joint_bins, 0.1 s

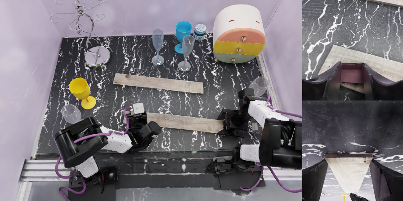R joints -11 73 30 -47 -10 91, 173 -273 12, 3 16 -99, -98 21 0, 69. L joints -65 94 26 20 -65 -41, 249 115 34, 94 14 -32, 13 -99 -7, 36. Camera -174 47 962, 47 -1 -88, -8 -100 -3

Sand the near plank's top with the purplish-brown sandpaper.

128 128 128 128 128 128 140 128 127 128 127 129 128 0
